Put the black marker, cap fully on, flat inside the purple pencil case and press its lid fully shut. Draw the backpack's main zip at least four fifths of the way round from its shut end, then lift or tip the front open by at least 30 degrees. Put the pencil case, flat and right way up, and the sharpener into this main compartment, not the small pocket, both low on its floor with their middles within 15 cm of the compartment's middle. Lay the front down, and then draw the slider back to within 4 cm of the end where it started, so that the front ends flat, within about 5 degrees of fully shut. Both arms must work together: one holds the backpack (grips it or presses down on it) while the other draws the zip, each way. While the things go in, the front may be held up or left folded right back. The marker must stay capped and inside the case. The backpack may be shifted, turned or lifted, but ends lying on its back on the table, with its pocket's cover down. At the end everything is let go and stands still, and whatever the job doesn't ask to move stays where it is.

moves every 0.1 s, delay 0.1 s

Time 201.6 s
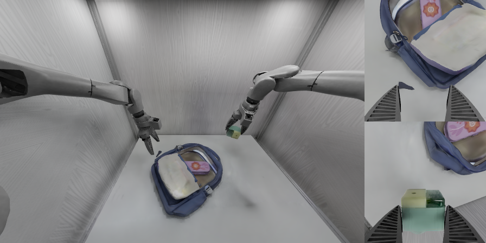C533 R580610385500597523406493533087e618526296 L455624365518598502488504401098e406496301 E500533

R410538497495486496500e458508544
R400543486494484496500e451512543
R399544476494484497500e448516538
R407541470495485498500e450518530
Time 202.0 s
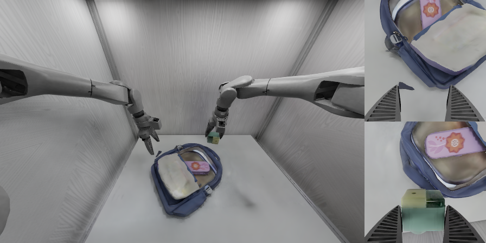C533 R543624382501599517401499512087e602529311 L455624365518598502488504401098e406496301 E500533

R426534469495489499500e459516521
R454523478497493500500e473512512
R481511490e489506504
R495505497
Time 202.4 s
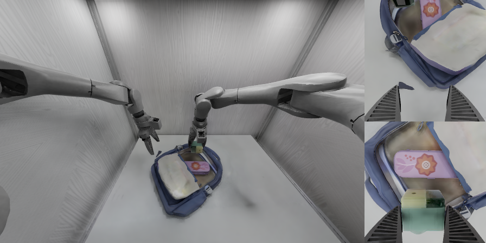C533 R523632373500599513400500500087e590533318 L455624365518598502488504401098e406496301 E500533

R499504499
R500504499
R500503500
R500503500
R500503500
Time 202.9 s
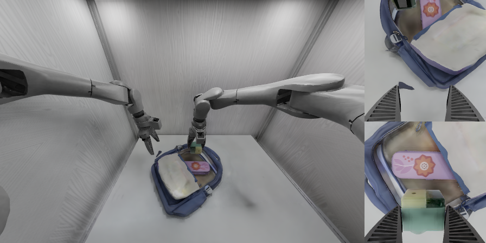C533 R522633373500599513400500501087e590533318 L455624365518598502488504401098e406496301 E500533

hold
hold
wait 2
R500506500
R500512500
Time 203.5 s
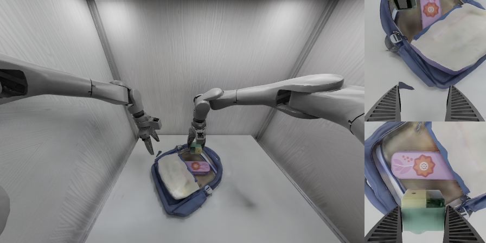C533 R522634373500599513400500501087e589534318 L455624365518598502488504401098e406496301 E500533

R500515499
R500516499e494495503
R500516499e494493503
R498508504
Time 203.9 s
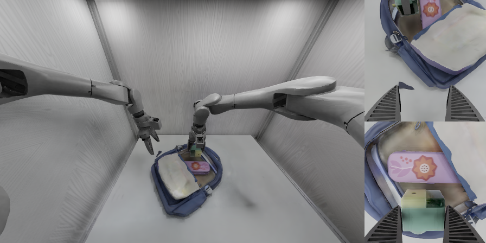C533 R522641372500599512400500501087e588535318 L455624365518598502488504401098e406496301 E500533

R498509503
R500512501
R501513499
R501512499
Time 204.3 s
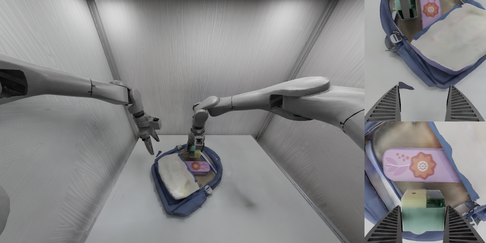C533 R522645373500599513400500501087e587535318 L455624365518598502488504401098e406496301 E500533

R500511499e495499502
R500510499e495499502
R499504502
R499504502
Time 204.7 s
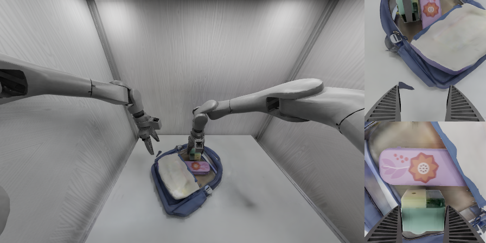C533 R522649373500599513400500501087e586536319 L455624365518598502488504401098e406496301 E500533

R500506501
R501507500
R501506500
R501506499
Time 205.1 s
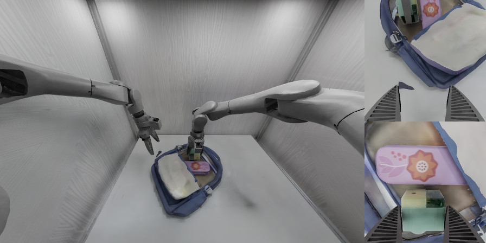C533 R521651373500599513400500501087e585537319 L455624365518598502488504401098e406496301 E500533

R501506499
R501505499
R500504500
R501504500
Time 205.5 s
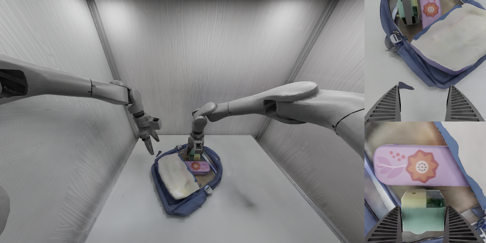C533 R521653373500599513400500501087e585538319 L455624365518598502488504401098e406496301 E500533

R501504499
R501504499
R501503500
R501503500
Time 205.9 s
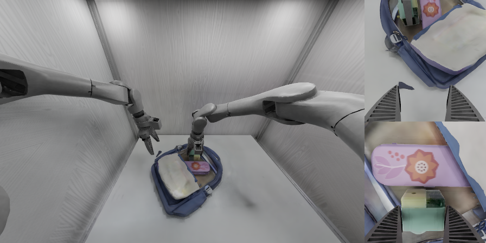C533 R521654373500599513400500501087e585539319 L455624365518598502488504401098e406496301 E500533

R501503499
R501504499
R501504500
R501504500
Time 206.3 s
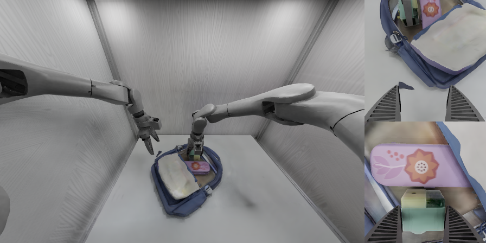C533 R521655373500599513400500501087e585539319 L455624365518598502488504401098e406496301 E500533

R501503499
R501503499
R501503499
R501502499
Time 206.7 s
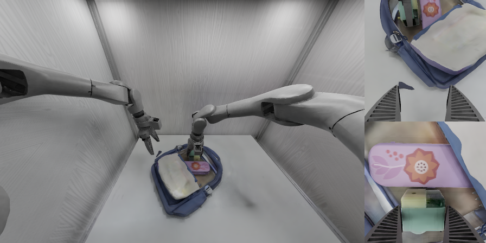C533 R521656373500599513400500501087e584540319 L455624365518598502488504401098e406496301 E500533

hold
hold
hold
R500501500499500500514
R500500500499500500514
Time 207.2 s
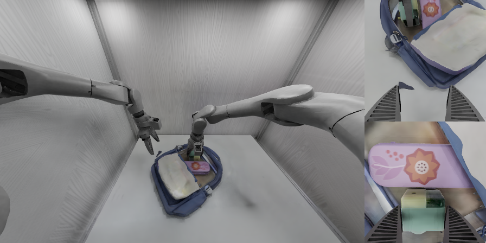C533 R522656374500599513400500501091e584540319 L455624365518598502488504401098e406496301 E500533

R499500498499500500509
R499500498
hold
hold
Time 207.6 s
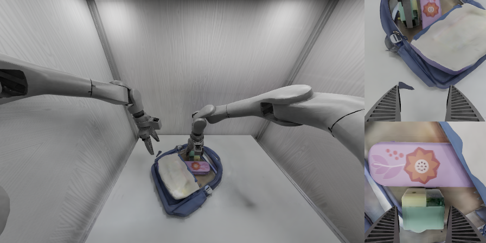C533 R521656373500599513400500501099e584540319 L455624365518598502488504401098e406496301 E500533

hold
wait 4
R500476500
R500452500
R486446498501495502500
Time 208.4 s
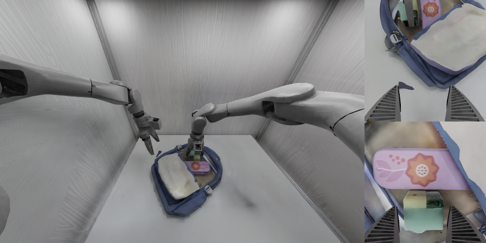C533 R521648371500599511400500501099e584537319 L455624365518598502488504401098e406496301 E500533

R474455492501491503500
R468460487500490504500
R467460486499490504500
R467460486499489503500e489474503
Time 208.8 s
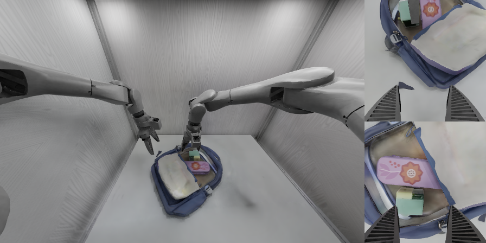C533 R509632366494599509401495489099e584528320 L455624365518598502488504401098e406496301 E500533

R467461486500489503500e487473503
R481475494501493502500
R494490500
R499497501
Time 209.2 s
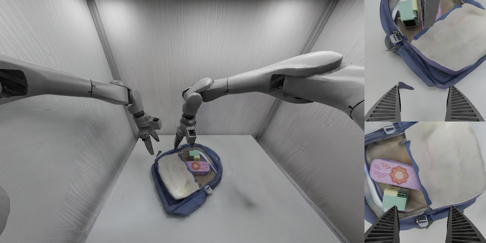C533 R502623362490599507403492479099e581522321 L455624365518598502488504401098e406496301 E500533

R499497502
R499497502
R499497502
R499498502
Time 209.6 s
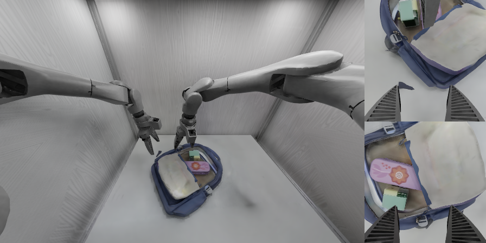C533 R502622362490599508403492479099e581521321 L455624365518598502488504401098e406496301 E500533

hold
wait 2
R495500498e497499501
R483501490502498498500e487496503
R468502479504496495500e472492505
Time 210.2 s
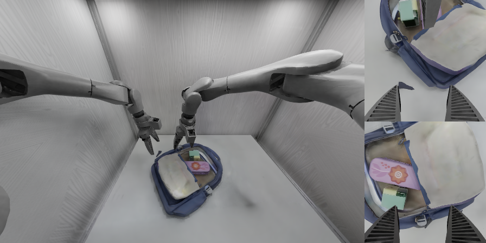C533 R499622361491599509403493477099e577520321 L455624365518598502488504401098e406496301 E500533

R458505465505493493500e458488505
R455509453506492491500e448486503
R461514443507491488500e440486499
R472517436509490486500e436487494
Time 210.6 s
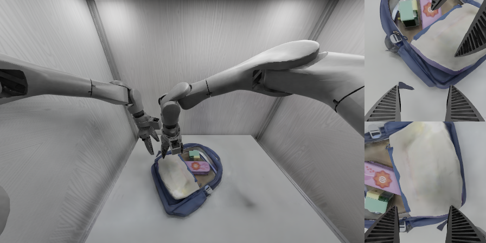C533 R482625344502599517406507467099e560516321 L455624365518598502488504401098e406496301 E500533

R486519435510490486500e437488488
R501520439510492486500e441490483
R513518447510493486500e447494481
R519515458509494488500e456497481
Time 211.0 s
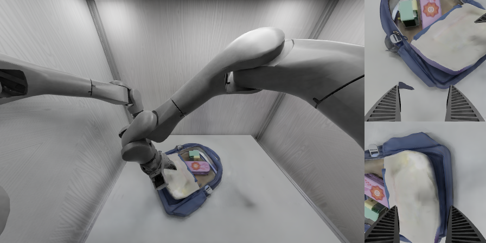C533 R480632319517593531414530459099e538512317 L455624365518598502488504401098e406496301 E500533

R519511470507495491500e467498484
R514506484505497494500e480499489
R508502494503499497500e491500495
R505501500
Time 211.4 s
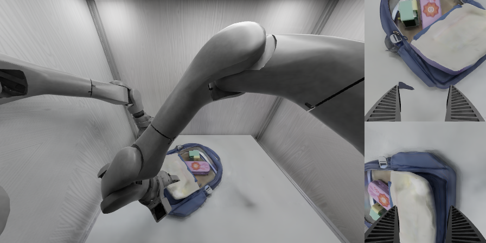C533 R485635311523589539419540457099e527511312 L455624365518598502488504401098e406496301 E500533

R503500501
R503500501
R503500501
R503500501
R502500501
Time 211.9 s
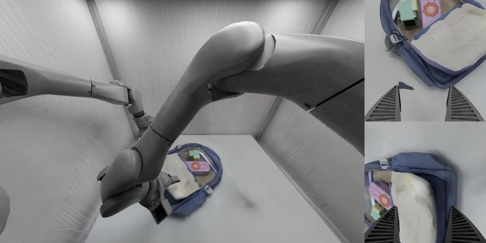C533 R485635311523589539419540457099e527511311 L455624365518598502488504401098e406496301 E500533

hold
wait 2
R501505502500501500495
R502509504500502500495
R500511502499502501490
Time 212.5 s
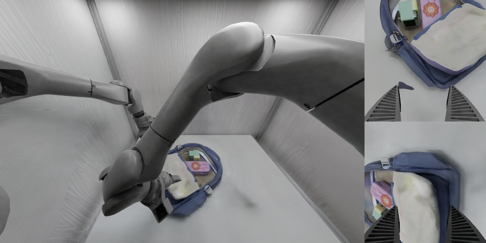C533 R487636313525588540419541459095e527512312 L455624365518598502488504401098e406496301 E500533

R499512501499501501490
R499512502499501500490e498507500
R499513503500500500490
R501514502499499500490
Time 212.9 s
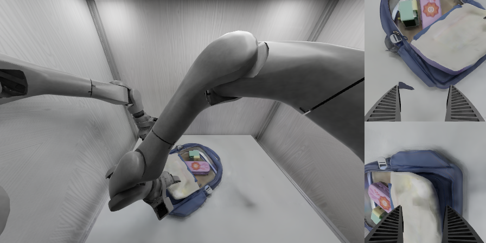C533 R487641314525588539418541461078e527514312 L455624365518598502488504401098e406496301 E500533

R501514501499499501490
R500513502499499501490
R501513502499500500490
R510487501499508502492
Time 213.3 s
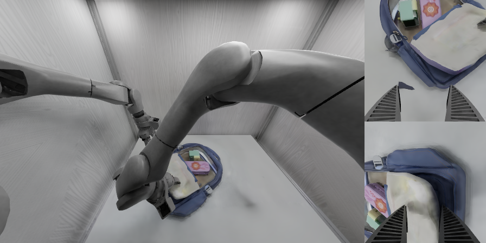C533 R488645316525589539418541460062e530515313 L455624365518598502488504401098e406496301 E500533

R519461498498515505500
R525451505498518505500
R528454511497519504500e536455503
R532458516496519502500e538453498
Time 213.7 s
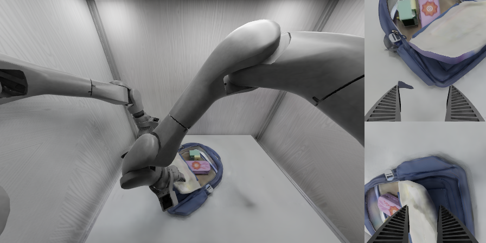C533 R498630315529592527409535480058e541506316 L455624365518598502488504401098e406496301 E500533

R533458522496517502500
R524472517497511501500
R515485511498506501500e514476492
R510496508498503500500e502478490
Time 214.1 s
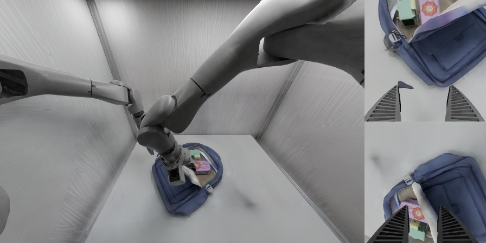C533 R509619320532593517406533495058e552495315 L455624365518598502488504401098e406496301 E500533

R508498512499502500500
R503501507
R502502505498502500500e497492495
R504505506498502500500e495491495
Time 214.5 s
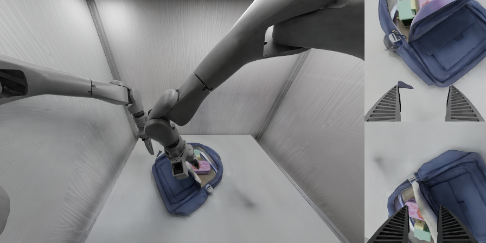C533 R511619324533593514406534498058e554490314 L455624365518598502488504401098e406496301 E500533

R506502510499501502500
R508502509498500504500
R509501509497500504500
R510501508497500504500e516492497
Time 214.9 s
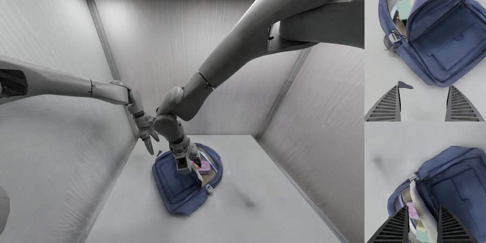C533 R515620328530595512405531498058e557488313 L455624365518598502488504401098e406496301 E500533

R509502509498499505500e515492496
R509500510498499504500
R509501508497500504500
R508502508498500504500
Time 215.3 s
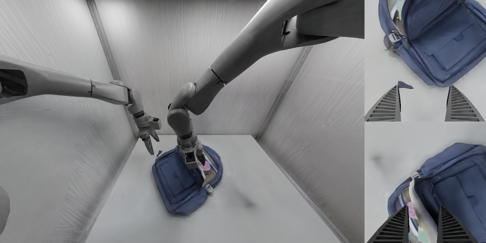C533 R520621332525596509403525498058e565486312 L455624365518598502488504401098e406496301 E500533

R508503508498499507500
R509504507497497510500
R510503506497497511500
R508501505498498509500
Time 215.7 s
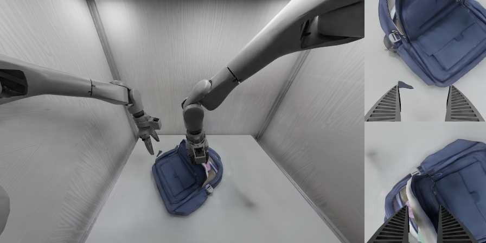C533 R524623335514599506401514495058e576487311 L455624365518598502488504401098e406496301 E500533

R507502505498498509500
R508504505498498509500
R509505505498498509500
R508505505498498510500
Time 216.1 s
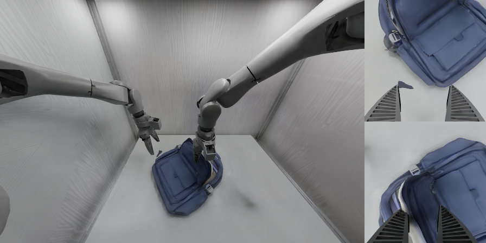C533 R528625338502600505400502492058e588489308 L455624365518598502488504401098e406496301 E500533

R505503502498499507500
R505504503498499506500
R507507505498499508500
R509509504497499510500
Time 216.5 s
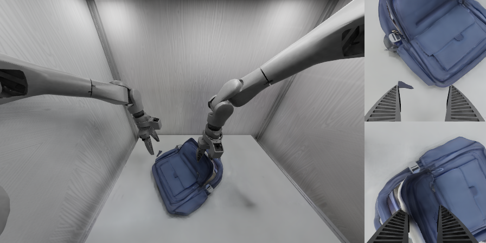C533 R531626341491600503401491491058e597492306 L455624365518598502488504401098e406496301 E500533

R506507502497499508500
R506508502497499508500
R507510503498499509500
R509512502497500510500
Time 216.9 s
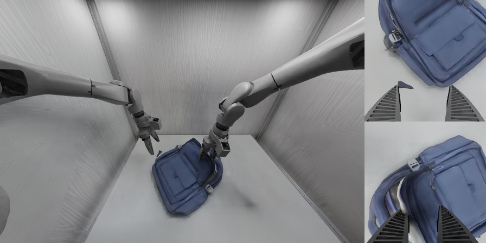C533 R534629344479598501403479490058e604498303 L455624365518598502488504401098e406496301 E500533

R506510501497500509500
R507511501497500509500
R507513501497499510500
R509514500496500510500
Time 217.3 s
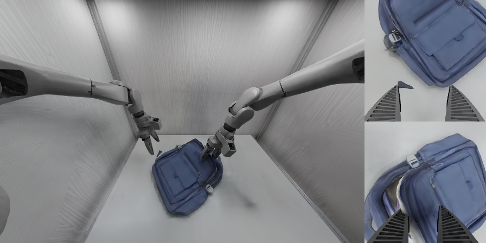C533 R536632347466594499407466490058e610505301 L455624365518598502488504401098e406496301 E500533

R507512498496500508500
R506513498496500507500
R505514499497500508500
R506515500497500509500
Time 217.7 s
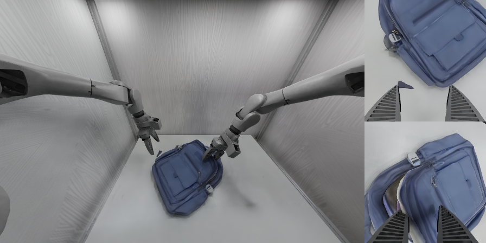C533 R539637348455589496411455491058e613513300 L455624365518598502488504401098e406496301 E500533

R506515499496501509500
R505512498496501507500
R503510496497500505500
R507503497
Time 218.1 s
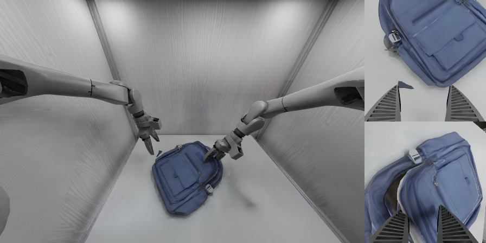C533 R541641350446584494416445493058e615520300 L455624365518598502488504401098e406496301 E500533

R511498497
R513495499
R512494500
R513494501
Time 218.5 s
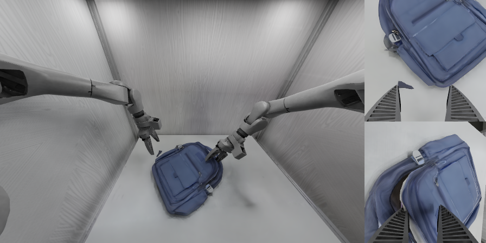C533 R544639350445583493417445494058e615521300 L455624365518598502488504401098e406496301 E500533

R513493501
R514493501
R513494501
R508486499
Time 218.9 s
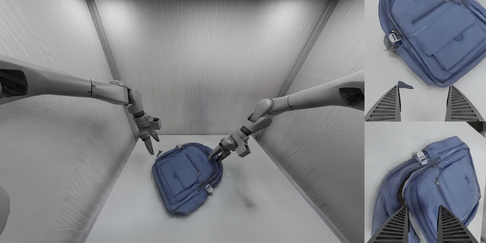C533 R549637351445583493417445494058e616519299 L455624365518598502488504401098e406496301 E500533

R504477498
R497474507500500498500
R492476515500500497500
R491477519500499496500
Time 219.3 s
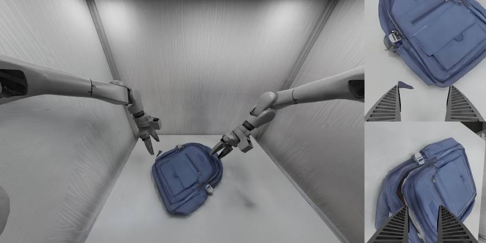C533 R549628354447584493416447495058e615515299 L455624365518598502488504401098e406496301 E500533

R490477519500499496500
R494487511
R498495502
R500499498
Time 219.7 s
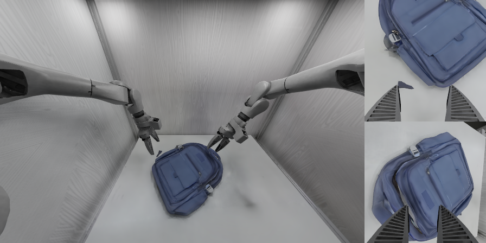C533 R547623359450586493414450494058e610512303 L455624365518598502488504401098e406496301 E500533

R499499498
R499499498
R499499498
hold
hold
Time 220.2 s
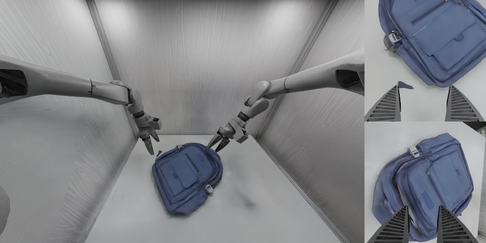C533 R546623359450586493414450494058e610512303 L455624365518598502488504401098e406496302 E500533

hold
L516514483499512501500e505504506
L551542440498539503500e517515520
L579561394494559501500e527526530
L555540420493538498500e519519520
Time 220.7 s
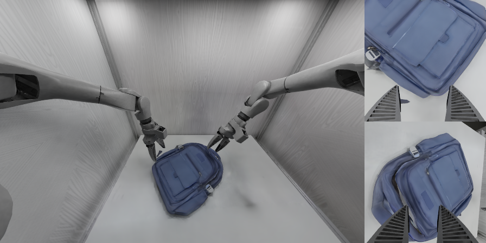C533 R546622359450586493414450494058e610512303 L471637347514599493445502417098e410499306 E500533

L533524440494524497500e513514512
L516512471499513499500e506507506
L508506483498506499500
L502501499
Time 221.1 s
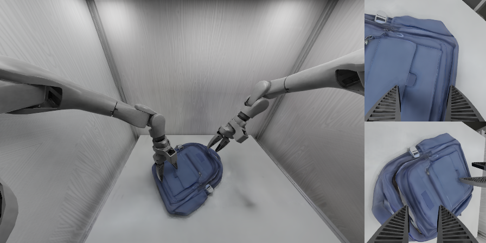C533 R546622359450586493414450494058e610512303 L479643332514598485429499430098e414504311 E500533

hold
hold
L501500498
hold
hold
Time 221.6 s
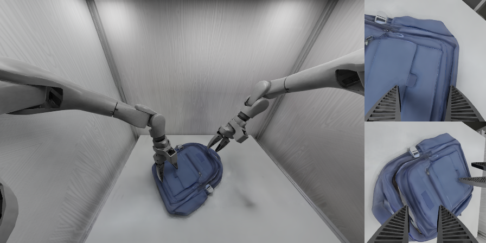C533 R546622359450586493414450494058e609512304 L480643332514598485429499430098e415504311 E500533

hold
R495504505503496497500e494500505
R480512518509486489500e478500518
R458518534517477483500e459502531
R436517540521473482500e447504534
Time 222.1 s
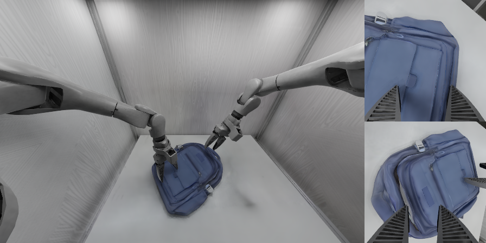C533 R538625367463593497411464472058e602512309 L480643332514598485428499430098e414504311 E500533

R427512534521475485500e447506529
R442507519514483492500e463506518
R473505505506493497500e484503507
R495504501
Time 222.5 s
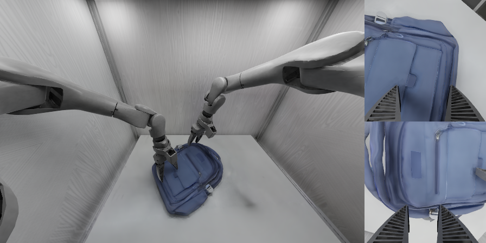C533 R517628377476597509417485446058e587513318 L479643332514598485429499430098e414504311 E500533

hold
hold
hold
hold
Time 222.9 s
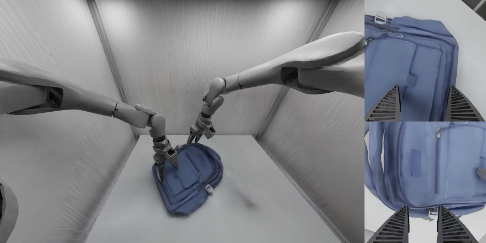C533 R517628377476596510417485446058e586514318 L480643332514598485428499430098e414504311 E500533

R496504505501500499500e494506503
R486514516503501496500e480518509
R473524522505503494500e464533513
R464532516504503493500e456543512
